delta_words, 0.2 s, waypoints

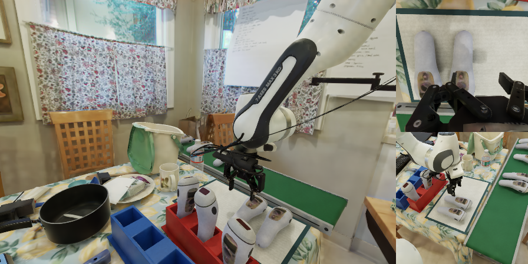R 164 380 585, 1 100 0, -72 1 69, 76. Camera 471, 1 27 96, 100 -4 0

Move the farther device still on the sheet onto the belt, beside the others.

R right 16 up 4 near 28 cw 1 open 1
